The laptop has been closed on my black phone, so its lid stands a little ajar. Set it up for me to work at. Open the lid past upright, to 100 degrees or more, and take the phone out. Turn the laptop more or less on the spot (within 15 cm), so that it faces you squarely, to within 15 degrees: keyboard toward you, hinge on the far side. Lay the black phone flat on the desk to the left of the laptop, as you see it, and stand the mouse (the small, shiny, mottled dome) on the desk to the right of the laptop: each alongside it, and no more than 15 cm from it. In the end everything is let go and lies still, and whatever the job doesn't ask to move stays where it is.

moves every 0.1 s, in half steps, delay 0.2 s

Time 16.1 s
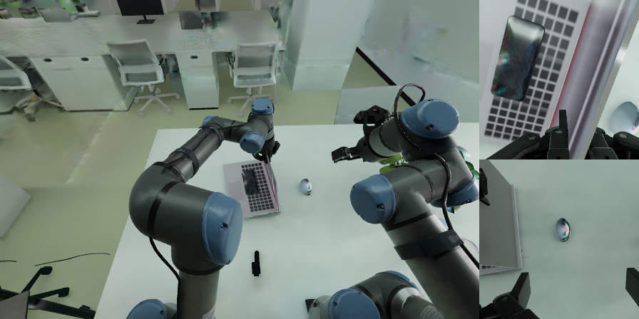C548 R587632364498588547600500504087 L531687413514599508585484550012

L494492534500442502490
L490490536498440502490
L488492533498440502490
L484492533498440500490
L480492535500442500490
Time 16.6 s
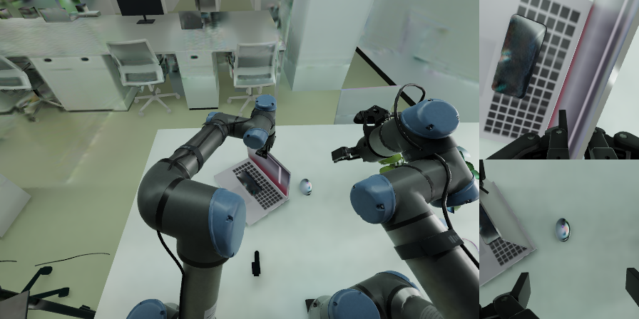C548 R587632364498588547600500504087 L529686420507599511554487583013

L474490535498442500490
L472492533498440502490
L468492530498440502490
L468492528500440500490
L473490521500454498490
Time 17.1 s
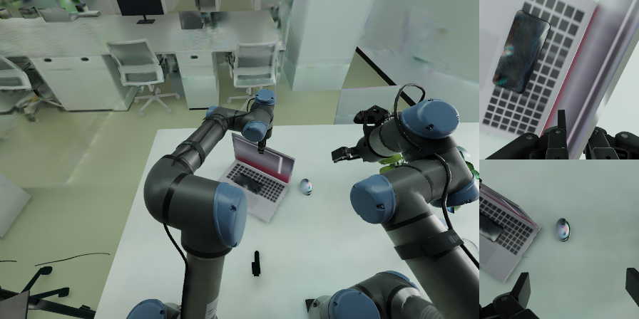C548 R587632364498588547600500504087 L524685427501599511511489599014

L479494515500468500490
L490494507500486500490
L496494506500494500490
L500494504
L500494504
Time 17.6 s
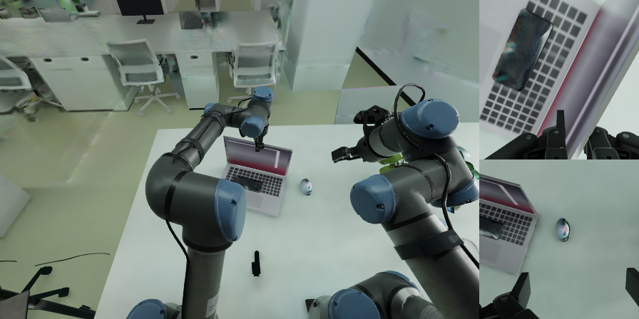C548 R587632364498588547600500504087 L520685430498600509484490598016

L500496504
L500496502
L500496502
L500496502
L494492506504490500490
L488488507504482500490
L472488508504462500490
L460494504500448500490
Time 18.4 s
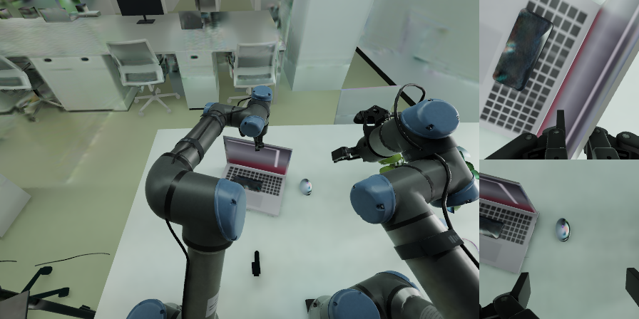C548 R587632364498588547600500504087 L519684431498599510480490598016

L462496502500452500490
L474500499498466500490
L488508497500486500490
L494516498500494500490
L498518498500500500527
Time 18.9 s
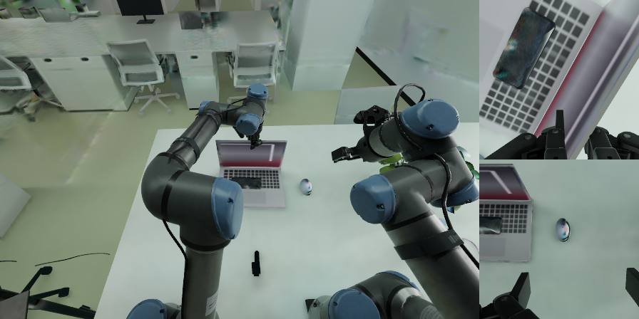C548 R587632364498588547600500504087 L513683432495599510452489587017

L500514498500500500527
L499508510500506500527
L497504518500512502518
L498494544500524502505
L497492560502532504500
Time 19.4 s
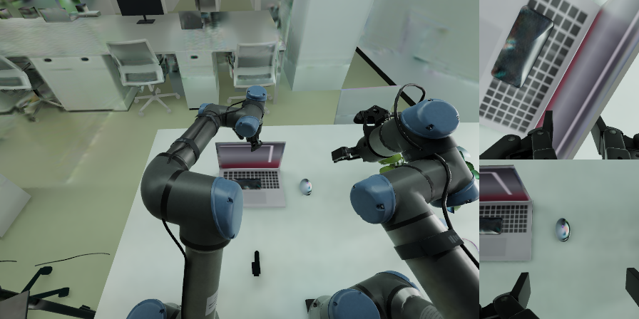C548 R587632364498588547600500504087 L512684433495599511452488587041

L496494574504540504500
L494500576504540504500
L494508576504540502500
L494512578502540502500
L497514558502530502500
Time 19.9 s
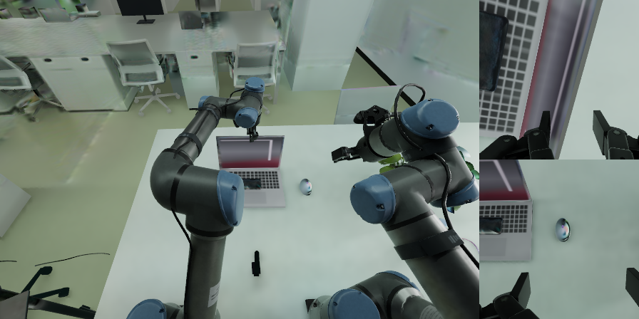C548 R587632364498588547600500504087 L512681448497599516477484596043

L496514542500522502500
L497514514500510500500
L498512506
L500512498
L500508496
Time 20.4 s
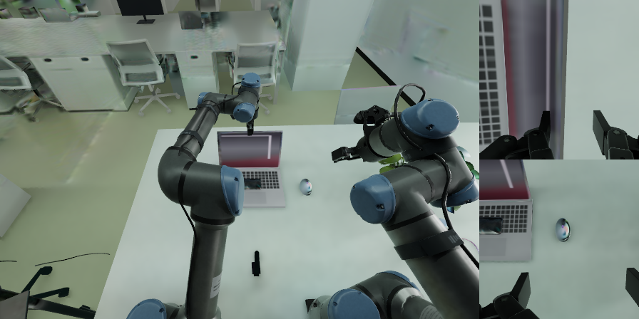C548 R587632364498588547600500504087 L511682459500598519496481598043

L500508496
L500508496
L500504498
hold
hold
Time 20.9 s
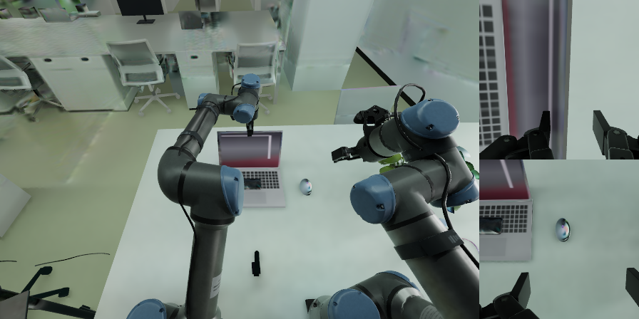C548 R587632364498588547600500504087 L511683459500598519496481598043

hold
L500474496
L500446494
L500428466498500500500
L499430440
L498460394494500500514
L497482372492502500514
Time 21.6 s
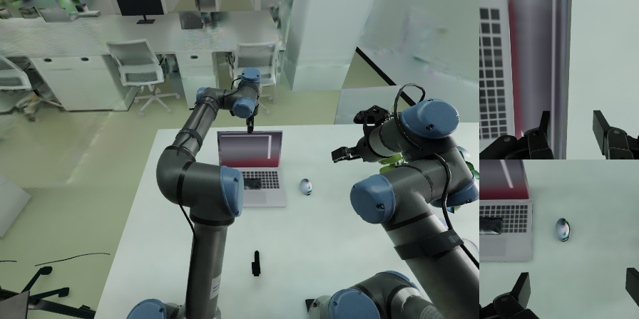C548 R587632364498588547600500504087 L511675456499598517496483598043

L495522364490502499525
L495544374490504499513
L493586402490502499517
L492606423490502499507
L491626447492502500511
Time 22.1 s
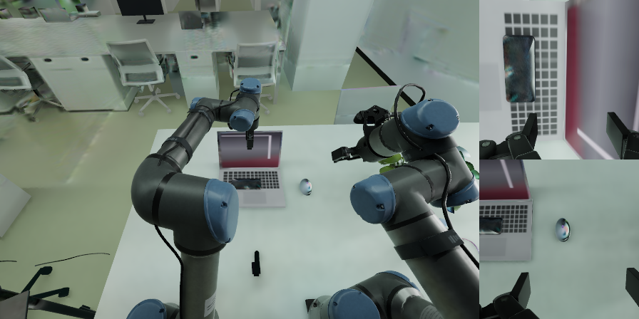C548 R587632364498588547600500504087 L510678428500599510498490599068

L490628453492502500506
L492628460492502500510
L492628460492502500505
L494608466492502500508
L494588472494502500500
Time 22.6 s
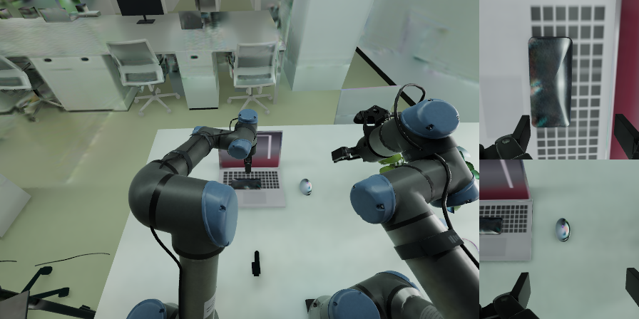C548 R587632364498588547600500504087 L508706416500600503499497600082

L495556484
L497538490
L498516496
L498508498
hold
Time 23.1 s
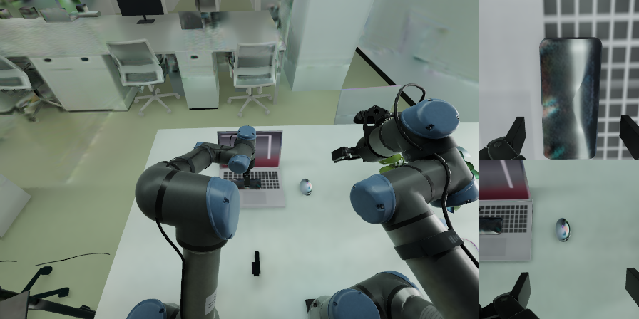C548 R587632364498588547600500504087 L507722411500600500501500600087

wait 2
L498516502
L498534502
L498542502
L500538502
L500530502
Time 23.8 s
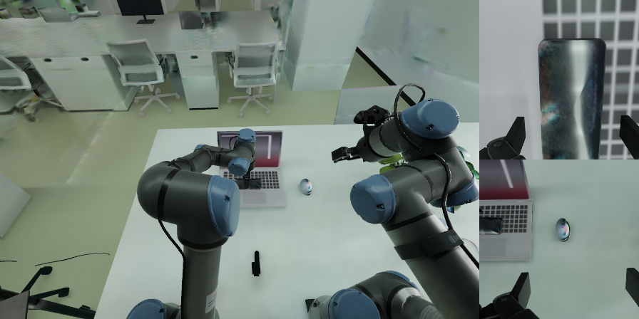C548 R587632364498588547600500504087 L507726411500600500500500600087

L500526500
L500514500498500500493
L500506500498500500493
L500500500500500500487
L500500500500500500493
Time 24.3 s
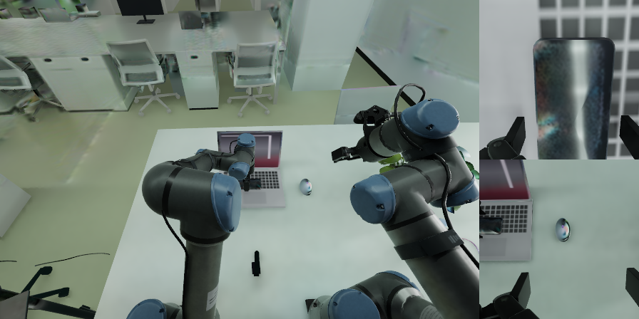C548 R587632364498588547600500504087 L507732411500600500500500600084

L500500500500500500489
L500498502500500500495
L500500500500500500478
L500500500500500500482
L500500500500500500483
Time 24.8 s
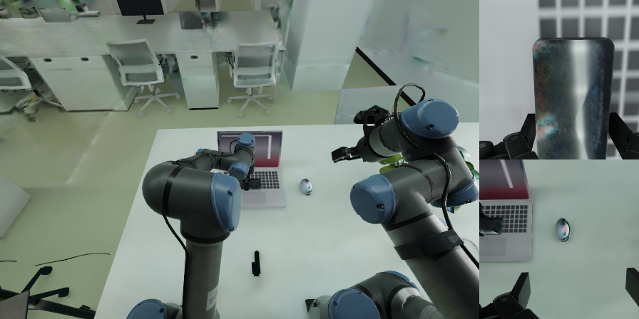C548 R587632364498588547600500504087 L507732411500600499500501600070

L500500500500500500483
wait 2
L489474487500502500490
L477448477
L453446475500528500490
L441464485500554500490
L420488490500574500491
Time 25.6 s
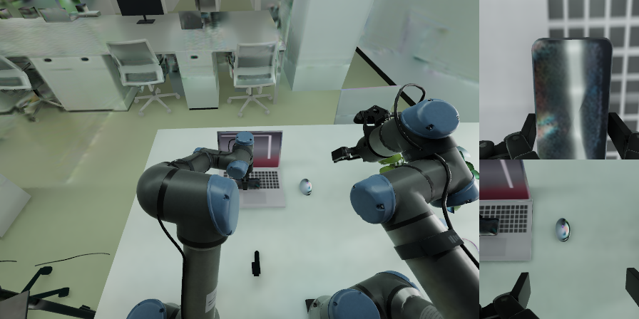C548 R587632364498588547600500504087 L504726409500600499503501600065

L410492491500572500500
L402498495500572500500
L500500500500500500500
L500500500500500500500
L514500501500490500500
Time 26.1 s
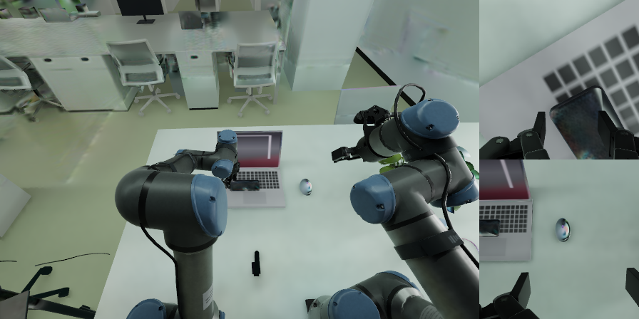C548 R587632364498588547600500504087 L487723407500600499550501586052

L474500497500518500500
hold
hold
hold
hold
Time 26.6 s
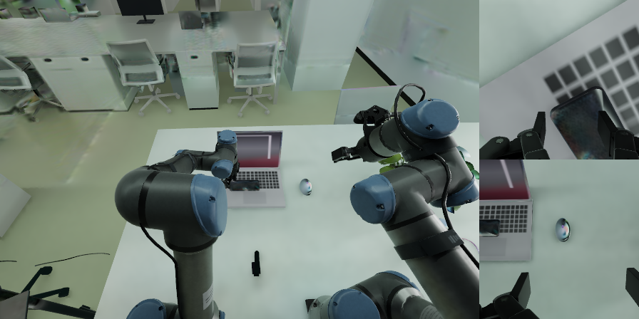C548 R587632364498588547600500504087 L488724407500600499548501588052

hold
L518502503500486500509
L534506506500472500509
L556512509500454500521
L562516509500448500513
L566518510500444500523
L562516509500448500513
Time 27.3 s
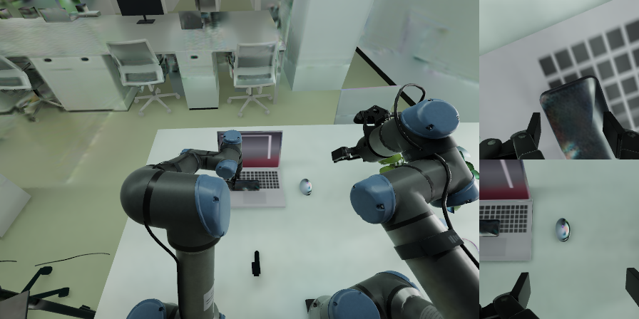C548 R587632364498588547600500504087 L494725408500600500531500595067

L544518506500462500514
L530522506500476500505
L510528503500490500500
L506528502
L500520500500500500493
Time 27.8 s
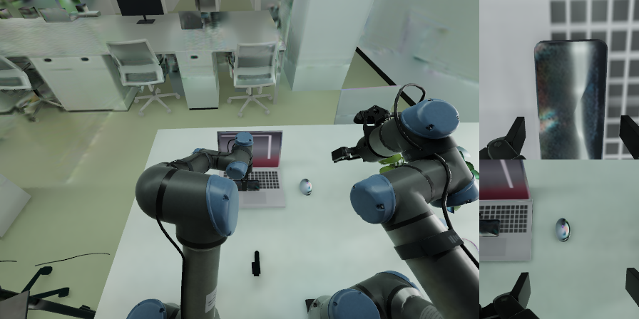C548 R587632364498588547600500504087 L505728409500600500500500600088

L500512500498500500493
L500504498498500500487
L500502498498500500493
L500500500500500500489
L500502500500500500495
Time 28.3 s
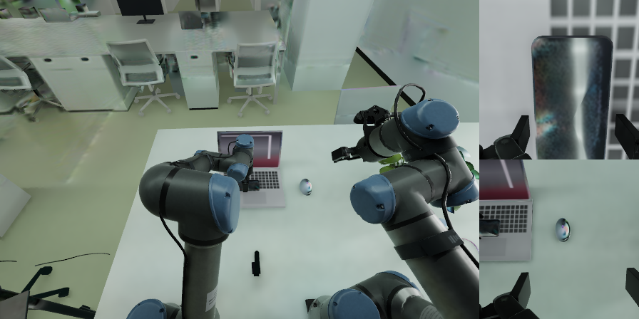C548 R587632364498588547600500504087 L505731409500600500499500600078

L500502500500500500478
L500500500500500500483
L500500500500500500483
L500500500500500500483
hold
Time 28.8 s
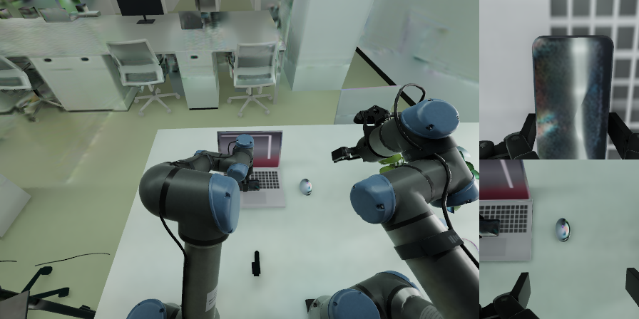C548 R587632364498588547600500504087 L505731409500600500499500600069

hold
L488474495500504500490
L476448491
L452446491500532500490
L440464493500554500490
L420486494500574500490
L414492495500572500490
L406498497500572500490
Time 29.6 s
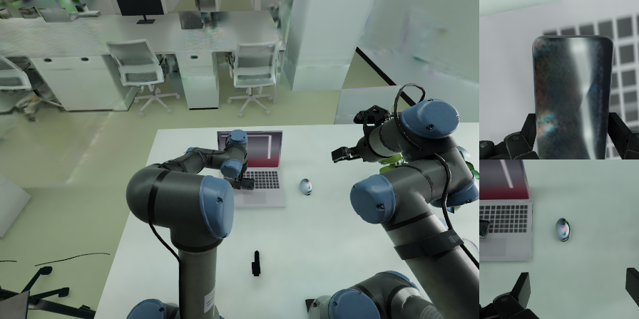C548 R587632364498588547600500504087 L497724408500600499522501598069

L408498497502572500490
L406498495502572500490
L406498497502572500490
L406498497500572500490
L406498497500572500490
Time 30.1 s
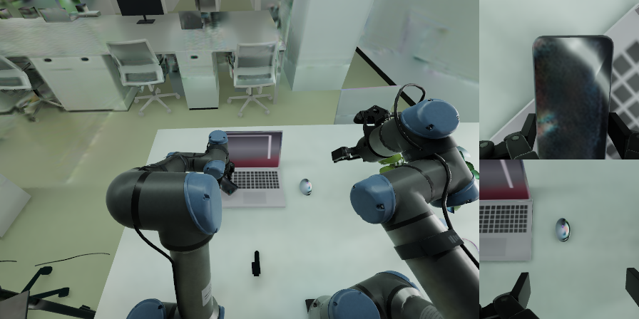C548 R587632364498588547600500504087 L476723406500600500571500570069

L410498495500572500490
L412500495500570500490
L422514496500564500490
L430526498502558500490
L454544500502536500490
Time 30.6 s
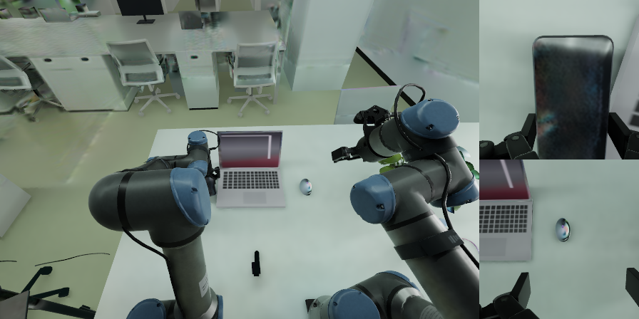C548 R587632364498588547600500504087 L456724405500600499598500521069

L472554499500516500490
L492550500
L496540500
L498520500
L498510498
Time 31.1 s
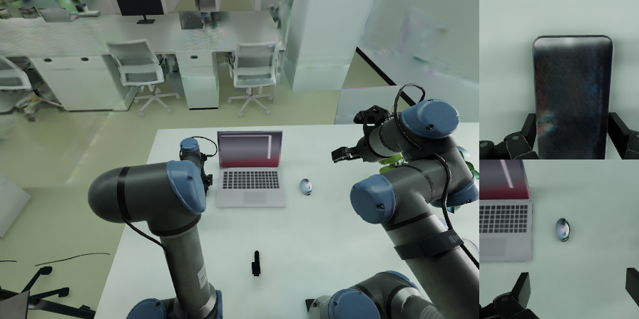C548 R587632364498588547600500504087 L448733405500600500600500500069

L498500500
hold
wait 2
L500498502500500500517
L500498502500500500517
L500498500500500500517
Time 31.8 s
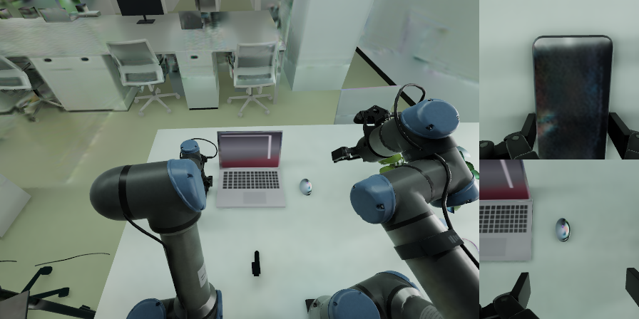C548 R587632364498588547600500504087 L448735405500600499600500500069

L500498498500500500510
L500470498
L500442498
L501400490
L501378482
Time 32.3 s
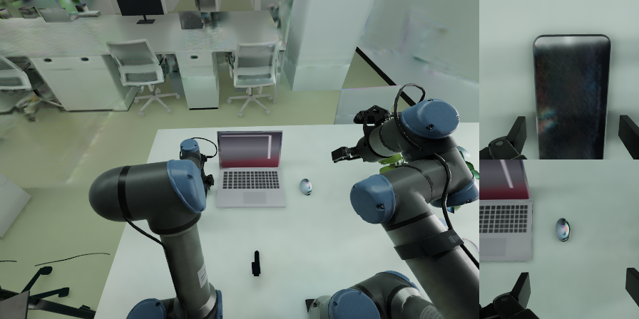C548 R587632364498588547600500504087 L448732405500600499600500500086

L502380470
L502396466
L502430470
L501448478
L499476490
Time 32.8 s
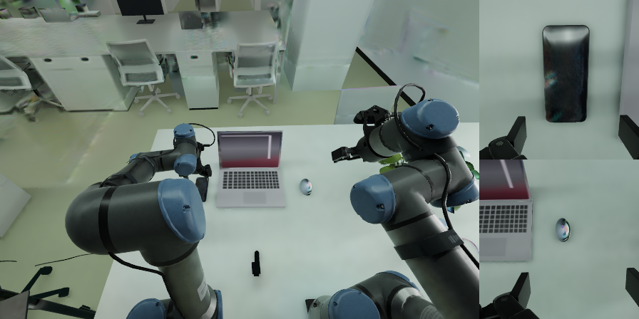C548 R587632364498588547600500504087 L448708400500600500600500500086

L498488496
hold
hold
hold
hold
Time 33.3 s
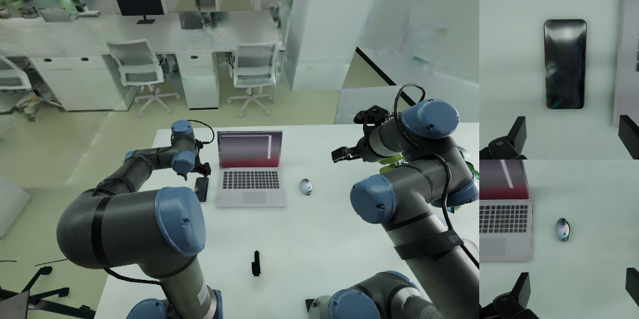C548 R587632364498588547600500504087 L448704398500600500600500500086

hold
hold
hold
hold
hold
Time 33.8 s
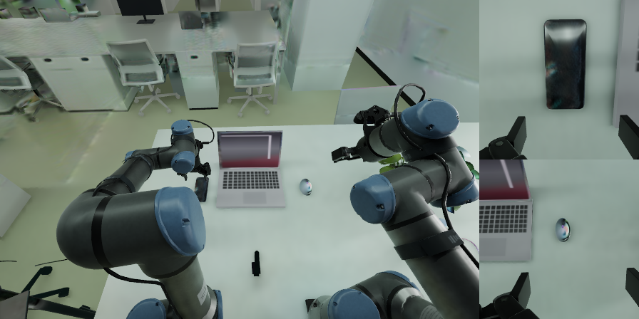C548 R587632364498588547600500504087 L448704398500600500600500500086

hold
hold
hold
hold
hold
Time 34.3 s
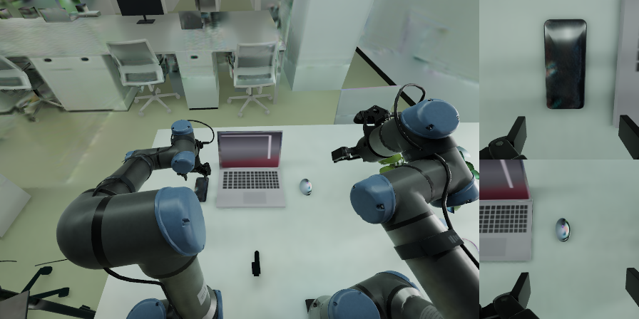C548 R587632364498588547600500504087 L448704398500600500600500500086

done
